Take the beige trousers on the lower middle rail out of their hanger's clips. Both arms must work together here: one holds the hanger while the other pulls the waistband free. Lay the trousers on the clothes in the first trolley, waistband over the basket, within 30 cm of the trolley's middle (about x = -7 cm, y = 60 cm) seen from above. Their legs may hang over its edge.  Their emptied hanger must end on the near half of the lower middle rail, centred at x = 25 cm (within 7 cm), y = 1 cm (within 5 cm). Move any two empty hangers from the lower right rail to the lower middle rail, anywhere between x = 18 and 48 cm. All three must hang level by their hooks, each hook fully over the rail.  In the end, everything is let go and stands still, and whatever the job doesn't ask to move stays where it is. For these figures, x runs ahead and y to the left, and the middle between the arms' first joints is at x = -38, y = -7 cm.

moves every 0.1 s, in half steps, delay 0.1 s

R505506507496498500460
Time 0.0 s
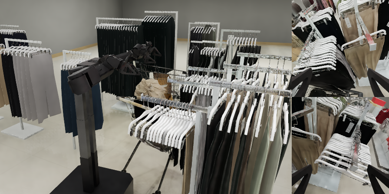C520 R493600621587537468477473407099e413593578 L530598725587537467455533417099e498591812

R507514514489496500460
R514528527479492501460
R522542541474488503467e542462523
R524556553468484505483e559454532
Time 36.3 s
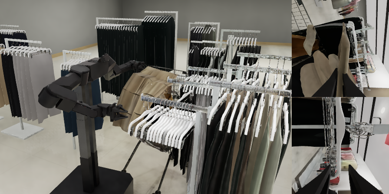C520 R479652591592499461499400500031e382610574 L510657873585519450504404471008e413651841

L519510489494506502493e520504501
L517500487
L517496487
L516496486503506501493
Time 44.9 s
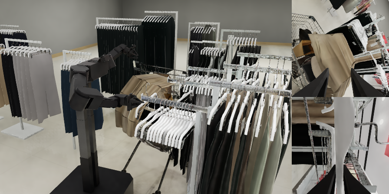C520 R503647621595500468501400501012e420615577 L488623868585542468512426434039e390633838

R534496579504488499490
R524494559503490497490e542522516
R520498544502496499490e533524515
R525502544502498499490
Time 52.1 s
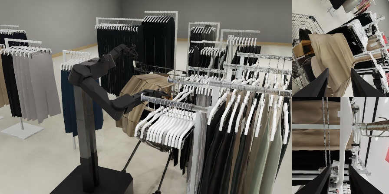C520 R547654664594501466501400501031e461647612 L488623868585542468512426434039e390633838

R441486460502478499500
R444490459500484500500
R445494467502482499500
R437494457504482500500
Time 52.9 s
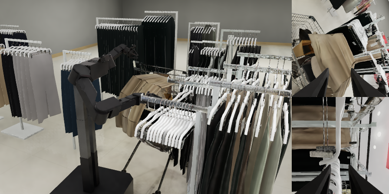C520 R531651648599499483499400501031e440643591 L488623868585542468512426434039e390633838

R460500455
R462498465502502499500
R456496463504504499500
R446500445501506502500e441474466
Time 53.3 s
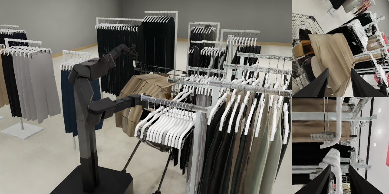C520 R524652638598499480499400501031e431641585 L488623868585542468512426434039e390633838

R463496456e459474475
R463498464501504502500
R458494462502504499500
R449496448501506502500
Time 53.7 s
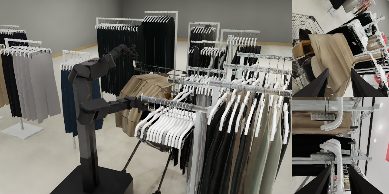C520 R518652628597499474499400501031e422637581 L488623868585542468512426434039e390633838

R463498456499506503500
R464500466503504501500
R459498464504504500500
R448502445503508501500
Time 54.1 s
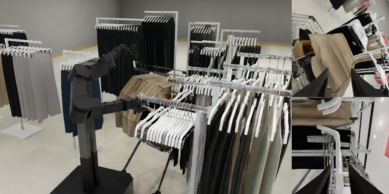C520 R511652619595499470499400501031e414634577 L488623868585542468512426434039e390633838

R461498457501506502500
R466496466501504502500
R460492461502504499500
R449496444502508499500
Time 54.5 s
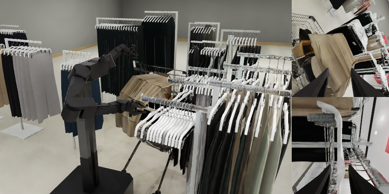C520 R505652609594499465499400501031e404630575 L488623868585542468512426434039e390633838

R462498454501508502500
R467496463503506501500
R464494460504506499500
R458498449501508502500
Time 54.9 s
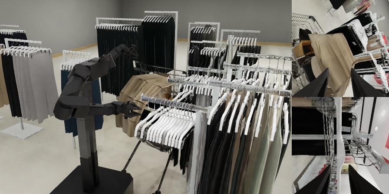C520 R498652600592499461499400501031e396627574 L488623868585542468512426434039e390633838

R464498454499508503500
R473496467500506500500
R477498472
R477500472501506502500
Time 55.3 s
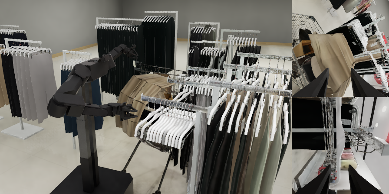C520 R492652593591499458499400501031e389623574 L488623868585542468512426434039e390633838

R479500472501506502500
R486500480
R485500478501506502500
R485502478501506502500
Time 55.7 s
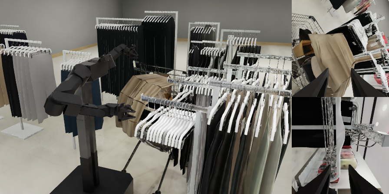C520 R490652589590499457499400501031e386621574 L488623868585542468512426434039e390633838

R486502480
R485502476501506502500
R488502479501506502500
R493502488
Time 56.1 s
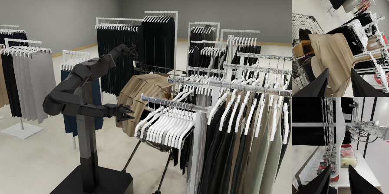C520 R488652587589499455499400501031e385620574 L488623868585542468512426434039e390633838

R494500489
R494500489
R492500490
R492500490
R495500493
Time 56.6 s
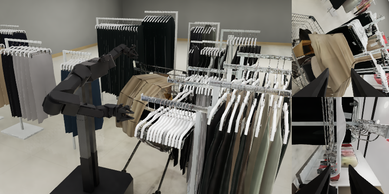C520 R488652586589499454500400500031e384620574 L488623868585542468512426434039e390633838

hold
hold
hold
R515498488500496500500
R529498474500492500500
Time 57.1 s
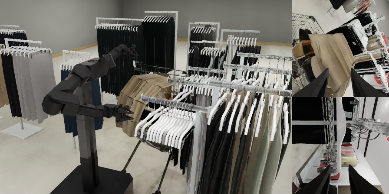C520 R488652586589500455500400500031e384619574 L488623868585542468512426434039e390633838

R545494456497492499500
R552490451497492497500
R547486459499494496500
R542492474
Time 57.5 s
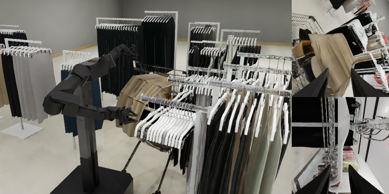C520 R494653578592501461501400500031e385619574 L488623868585542468512426434039e390633838

R537492484
R537492491
R531492493
R523492494
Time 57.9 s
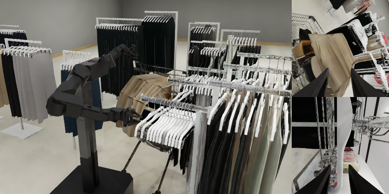C520 R500653574592501461502400500031e388621573 L488623868585542468512426434039e390633838

R520490497
R521492499
R523492500
R523492500
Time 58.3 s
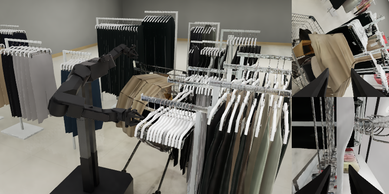C520 R503653572592501461502400500031e390622573 L488623868585542468512426434039e390633838

R523492498
R518492502
R512492504
R508492505
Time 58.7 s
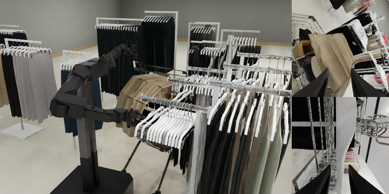C520 R505653572592501461501400500031e392622573 L488623868585542468512426434039e390633838

R508492505
R508492505
R508494504
R503498503
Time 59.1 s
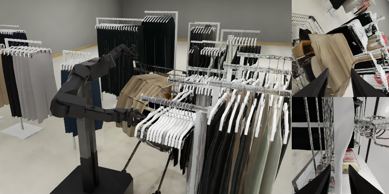C520 R506652572592501461501400500031e392622573 L488623868585542468512426434039e390633838

hold
hold
hold
R500500500500498500469
R501500502500498500469
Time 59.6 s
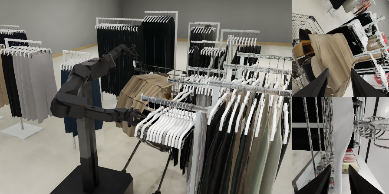C520 R506652572592500462501400500024e393623573 L488623868585542468512426434039e390633838

R499500498500500500482
R499498498499500498488
R499500498499500498488
R500502500498500501488
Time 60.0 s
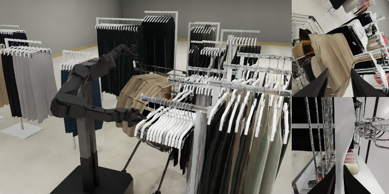C520 R506652572593500462500400500013e393623573 L488623868585542468512426434039e390633838

R493490498
R487474499
R472462510
R455458523
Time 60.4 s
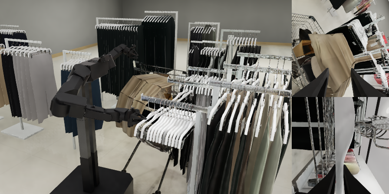C520 R505651571592502461502400501013e391622573 L488623868585542468512426434039e390633838

R451472540
R449484542
R446496544
R443506547
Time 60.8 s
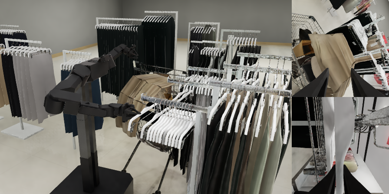C520 R497645575592499460499400501012e384617574 L488623868585542468512426434039e390633838

R443506553
R442508558
R468506582503490501490
R495506602503488501490
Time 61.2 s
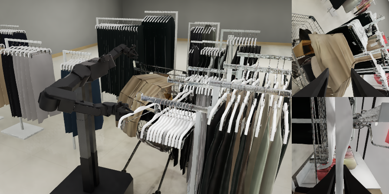C520 R487645579590499457499400502013e379614574 L488623868585542468512426434039e390633838

R511502600503484501490
R525502608506480500490
R527500590504488499490
R533500588502488499490
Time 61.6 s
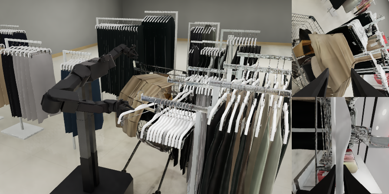C520 R489647593592501462501400501012e384618574 L488623868585542468512426434039e390633838

R534494592501486497490
R533490588500488496490
R532494586501488497490
R533494588501488497490
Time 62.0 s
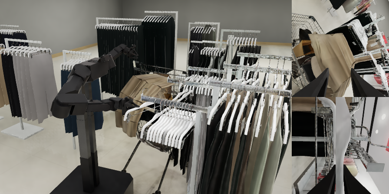C520 R497648607594501465502400501012e395625574 L488623868585542468512426434039e390633838

R530492587501488497490
R530492587501488497490e575518513
R529492585501488497490e576516515
R530492587501486497490
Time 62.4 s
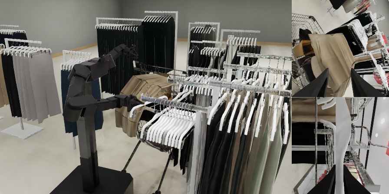C520 R504648620595501469502400500012e409630576 L488623868585542468512426434039e390633838

R529496583501488497490
R531498578499490498490
R532496576499492498490
R535498570
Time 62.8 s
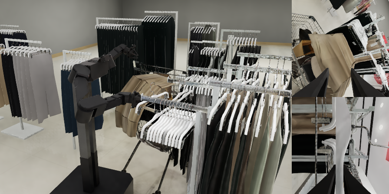C520 R510647636597501475501400500012e423635580 L488623868585542468512426434039e390633838

R538500567499496498490
R539500566
R539500565
R541500566
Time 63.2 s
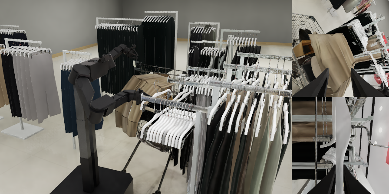C520 R517647649597501477501400499012e437639588 L488623868585542468512426434039e390633838

R541500566
R542500561
R539500554498502501490
R534502545
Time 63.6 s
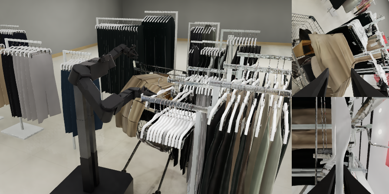C520 R525647661597501477500400499012e449642597 L488623868585542468512426434039e390633838

R528500536e530526540
R521502528499502498490e519530534
R516498520503504497490
R510506515
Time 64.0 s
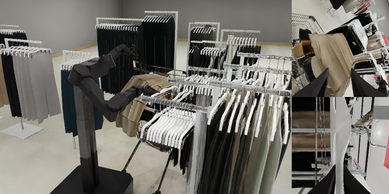C520 R530647668597500476500400501012e456645604 L488623868585542468512426434039e390633838

R509500512
R508500510e502526516
R509500514502502499490e501532521
R507504514
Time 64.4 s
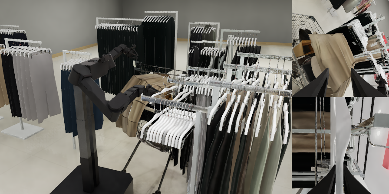C520 R532647670597500475500400501012e458647607 L488623868585542468512426434039e390633838

R507502514
R508498510
R504498505e498520511
Re496520508
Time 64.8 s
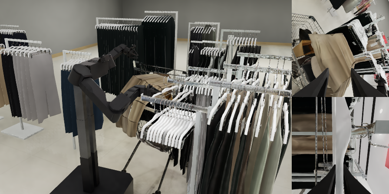C520 R533647673597501475501400501012e459649610 L488623868585542468512426434039e390633838

hold
R499504503
hold
hold
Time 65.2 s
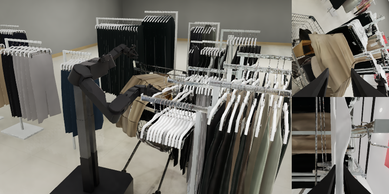C520 R534647672597501474501400500012e458651611 L488623868585542468512426434039e390633838

hold
hold
hold
hold
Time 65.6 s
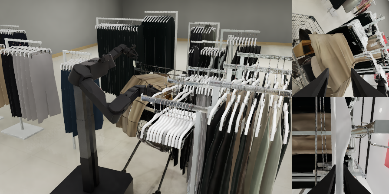C520 R533647673597500475500400500012e458651611 L488623868585542468512426434039e390633838

hold
R521500492500502500490
R543498484
R554500472499508498490
R547502466497512499490
R539498473497512499490
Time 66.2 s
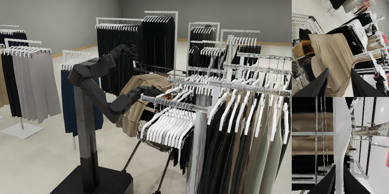C520 R540650670596501473501400500012e459652612 L488623868585542468512426434039e390633838

R524492485499506498490e503508509
R519496489501506497490e500514511
R514504486504508499490
R513518489501506502490
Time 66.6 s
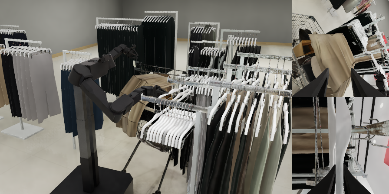C520 R545648668595499469499400500012e460652614 L488623868585542468512426434039e390633838

R513512489501506502490
R512508491
R509508495
R504512494e492520507
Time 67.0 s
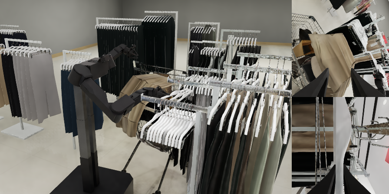C520 R547651666594500466500400500012e460653615 L488623868585542468512426434039e390633838

R502512495e492522507
R500510496
hold
R502496495
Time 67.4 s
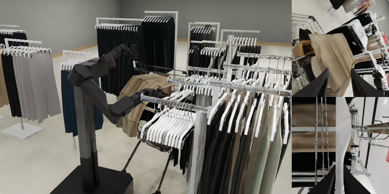C520 R547653666594500466500400500012e459656616 L488623868585542468512426434039e390633838

R502496495
R500496496
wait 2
R499500498500500500520
R499502498500500500520
R500502500500502500518
R500502500
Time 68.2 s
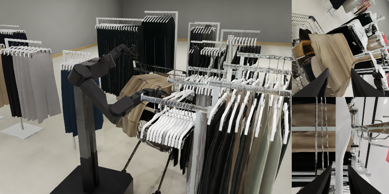C520 R548653666594501465500400500030e459656616 L488623868585542468512426434039e390633838

hold
hold
R489502506
R476502511
R455500523500494500500e480526497
